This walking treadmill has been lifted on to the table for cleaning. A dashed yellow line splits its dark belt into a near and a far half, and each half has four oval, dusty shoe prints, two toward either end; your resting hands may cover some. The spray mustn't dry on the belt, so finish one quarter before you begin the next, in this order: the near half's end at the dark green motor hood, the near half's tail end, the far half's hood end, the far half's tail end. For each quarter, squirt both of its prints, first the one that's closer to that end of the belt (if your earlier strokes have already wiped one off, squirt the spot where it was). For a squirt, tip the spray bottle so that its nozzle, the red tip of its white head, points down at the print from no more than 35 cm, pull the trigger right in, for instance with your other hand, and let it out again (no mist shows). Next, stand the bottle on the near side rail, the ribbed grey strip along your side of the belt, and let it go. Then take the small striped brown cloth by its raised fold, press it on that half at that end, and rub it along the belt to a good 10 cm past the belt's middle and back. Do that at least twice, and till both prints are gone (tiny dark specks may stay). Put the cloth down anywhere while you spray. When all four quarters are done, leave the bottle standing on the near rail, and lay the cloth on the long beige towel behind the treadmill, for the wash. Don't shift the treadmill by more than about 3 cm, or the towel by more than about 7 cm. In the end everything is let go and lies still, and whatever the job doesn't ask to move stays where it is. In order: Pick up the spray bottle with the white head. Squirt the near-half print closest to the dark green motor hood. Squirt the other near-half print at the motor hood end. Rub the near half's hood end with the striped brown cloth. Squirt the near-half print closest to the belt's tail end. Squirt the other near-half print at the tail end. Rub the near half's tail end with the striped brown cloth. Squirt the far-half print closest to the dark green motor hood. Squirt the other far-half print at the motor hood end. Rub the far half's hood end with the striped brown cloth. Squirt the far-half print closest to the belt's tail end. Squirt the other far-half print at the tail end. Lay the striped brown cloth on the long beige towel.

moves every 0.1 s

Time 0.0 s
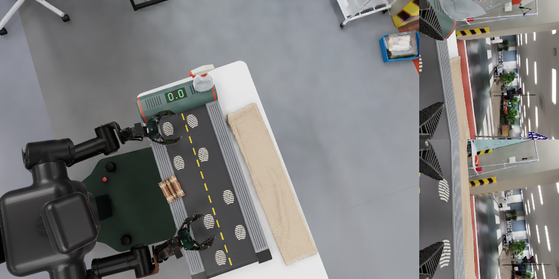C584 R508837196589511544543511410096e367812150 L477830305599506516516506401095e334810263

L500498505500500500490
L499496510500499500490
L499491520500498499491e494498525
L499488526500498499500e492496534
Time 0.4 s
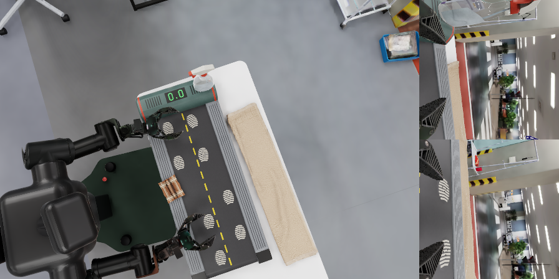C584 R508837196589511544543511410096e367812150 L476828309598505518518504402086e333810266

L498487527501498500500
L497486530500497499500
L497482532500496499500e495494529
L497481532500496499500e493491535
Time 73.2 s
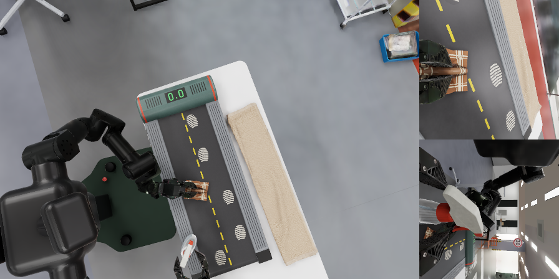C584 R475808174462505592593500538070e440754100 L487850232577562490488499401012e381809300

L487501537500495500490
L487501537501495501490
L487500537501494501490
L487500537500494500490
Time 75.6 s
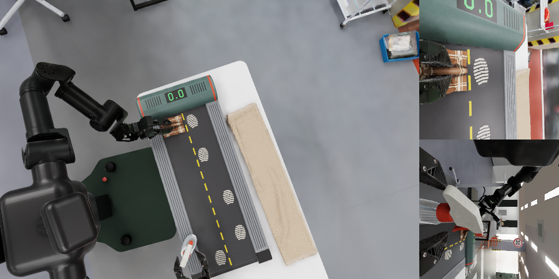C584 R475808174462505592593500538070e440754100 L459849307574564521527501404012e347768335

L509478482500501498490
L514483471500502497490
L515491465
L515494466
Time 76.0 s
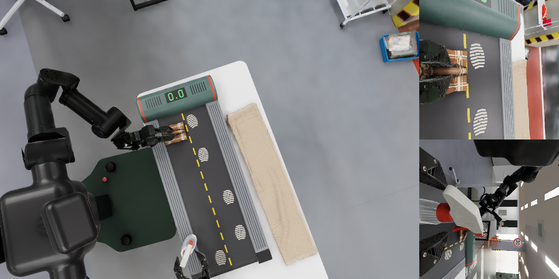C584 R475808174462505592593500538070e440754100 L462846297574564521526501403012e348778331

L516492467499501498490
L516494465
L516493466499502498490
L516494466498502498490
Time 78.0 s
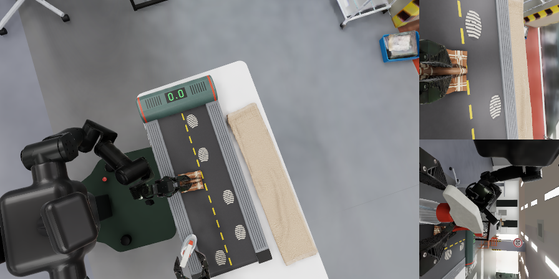C584 R475808174462505592593500538070e440754100 L481848241576564514518500402012e372815288

L505499495
L505497495
L504499497e500502493
L504501500e498502495
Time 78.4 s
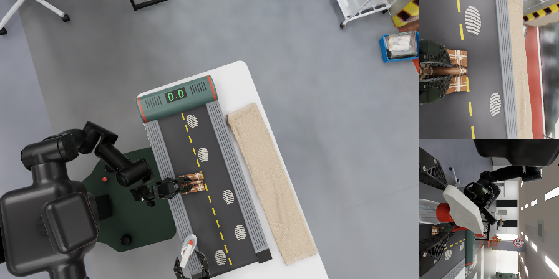C584 R475808174462505592593500538070e440754100 L482849239576563514518500402012e372816287

L501504501
L502500501500499499534
L502498501500499500534
L501498500500499500528
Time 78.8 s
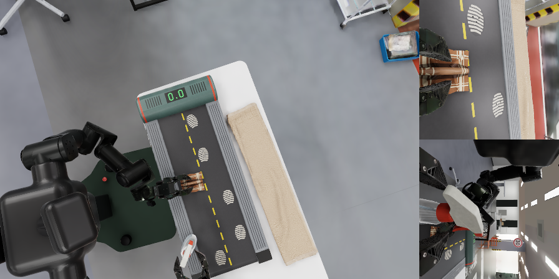C584 R475808174462505592593500538070e440754100 L482850239576564514518501402038e372816286

L503496501500499499511
L503496502
L503495501
L502495501
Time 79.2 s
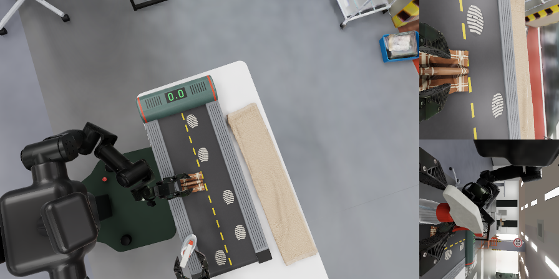C584 R475808174462505592593500538070e440754100 L482850240576563515519501402044e372816286

L502497501
L501499501
L501499500
hold
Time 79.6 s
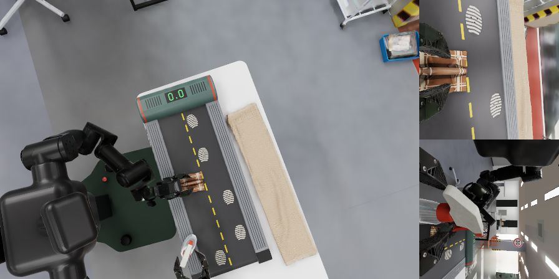C584 R475808174462505592593500538070e441754100 L482849240576563515519500402044e372816286

hold
hold
hold
R501499500500497500480
R502498499500494500480
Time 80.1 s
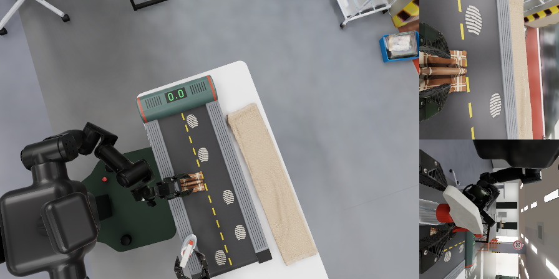C584 R475808174459505591591500541062e441754101 L482849240576563515519500402044e372816286

R503499500500496500460
R502500500500499500460
R500501500500500500460
R500500500500500500469
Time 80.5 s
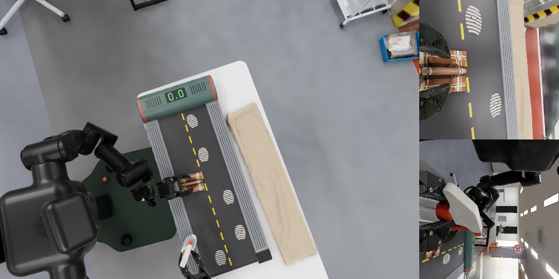C584 R475808174457505590590500543030e443755102 L482849240576563515519500402044e372816286

R500500500500500500471
R500500500500500500471
R500500500500500500471
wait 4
R500495500 L498495500
R501490499 L496490500
R505481495499502501490 L495481495499501499460
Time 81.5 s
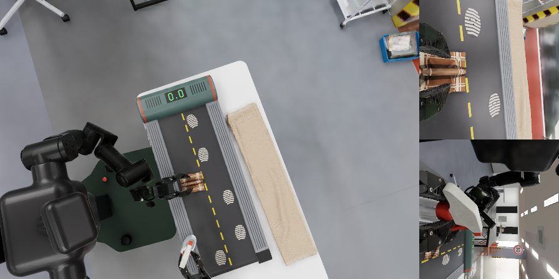C584 R475807174457505590590501543030e442754101 L482847240576563515519501402044e372816286

R507477491497504502490 L494476492499503498460
R512476483495506503490 L496476483500506495466
R516477478493508504490 L499478477500508493485
R516479475491509504490 L499482469500511492500
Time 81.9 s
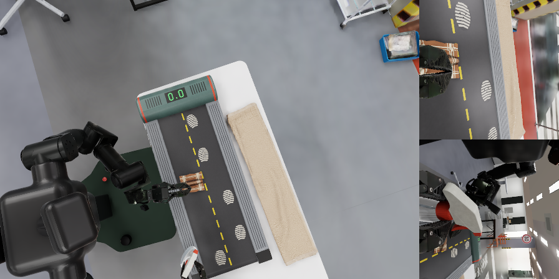C584 R479799165465513593593512534030e432747093 L481837232582557508510499401000e372816287

R515479473490510505490 L501482467500511491500e501499503
R511480472490511506490 L500484465500512491500e501499503
R508479472490512505490 L499484464500512490500
R502481474489512505490 L498486466501513490500
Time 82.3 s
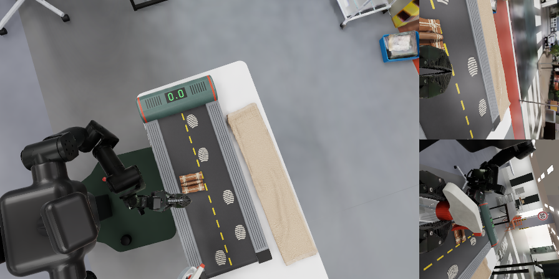C584 R482794153478527594595528515030e417746086 L481830219589545494493500400000e374815289

R498482475489512505490 L497487464501513491500
R491484476489511506490 L498486466500513490500
R486487477489511506490 L497487465500513490500
R479491480489511505490 L496490467501513491500
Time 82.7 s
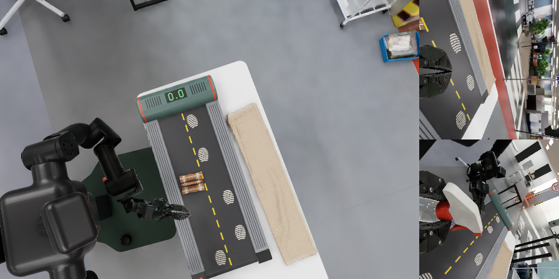C584 R477791142490542590592539492030e400749083 L481824205592531477475502403000e377814292

R475495482489510505490 L495489464501513491500
R471498485490509505490 L495489466501513490500
R470500487490509505490 L493490464501513490500
R468502488491508505490 L493491466501513489500e506499500
